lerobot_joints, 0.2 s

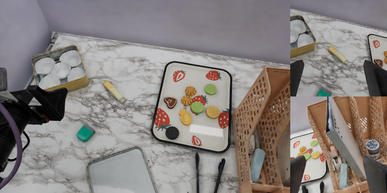R joints 7 11 39 -26 17 12, 190 -320 318, 99 -16 4, -15 -96 -23, 85. L joints -6 40 38 -2 -5 -17, 307 283 293, 100 0 -7, 2 -96 27, 85. Camera 49 -7 752, 53 10 -84, 19 -98 0
{"right_j1.pos": 7.2, "right_j2.pos": 10.6, "right_j3.pos": 39.4, "right_j4.pos": -25.6, "right_j5.pos": 17.0, "right_j6.pos": 12.3, "right_grip.pos": 100, "left_j1.pos": -5.9, "left_j2.pos": 40.4, "left_j3.pos": 38.4, "left_j4.pos": -1.5, "left_j5.pos": -5.4, "left_j6.pos": -16.5, "left_grip.pos": 100}

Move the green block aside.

{"right_j1.pos": 13.8, "right_j2.pos": 12.3, "right_j3.pos": 40.5, "right_j4.pos": -26.3, "right_j5.pos": 20.9, "right_j6.pos": 12.5, "right_grip.pos": 53, "left_j1.pos": -6.2, "left_j2.pos": 42.3, "left_j3.pos": 38.3, "left_j4.pos": -1.9, "left_j5.pos": -4.7, "left_j6.pos": -14.9, "left_grip.pos": 84}
